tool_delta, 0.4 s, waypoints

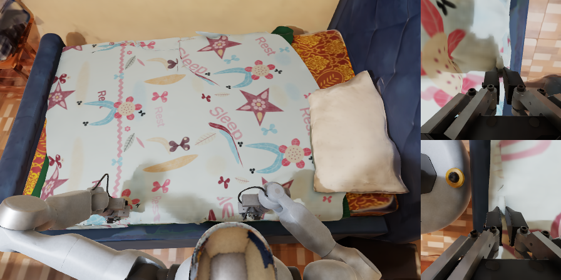R 76 1281 286, -23 97 0, -2 -1 100, 10. L -512 1279 277, -4 100 -2, 1 -2 -100, 9. Camera 1519, -7 89 46, 100 8 0

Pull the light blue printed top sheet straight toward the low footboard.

R502496500501501500490 L498500500500500500491
